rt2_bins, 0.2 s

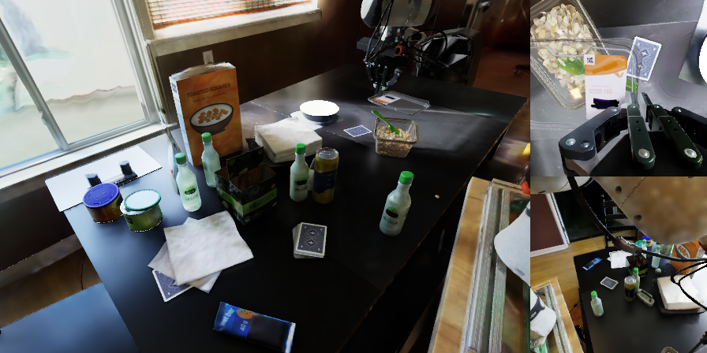R 449 -504 157, 4 0 -100, 96 -26 4, 7. Camera 202 507 517, 48 -64 -59, -81 -58 -4

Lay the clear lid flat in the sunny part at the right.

0 121 106 125 128 128 136 255
